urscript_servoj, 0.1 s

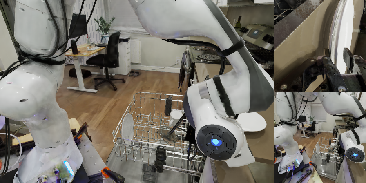R joints -27 22 -18 -128 105 124 -53, 538 -321 33, 86 22 -46, 45 12 89, 26. Camera -6 -485 422, 52 72 -46, 81 -59 -1
servoj([-0.4712, 0.3760, -0.3182, -2.2385, 1.8273, 2.1707, -0.9247])
rq_move(177)

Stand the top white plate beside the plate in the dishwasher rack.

servoj([-0.4720, 0.3672, -0.3195, -2.2457, 1.8267, 2.1697, -0.9211])
rq_move(176)
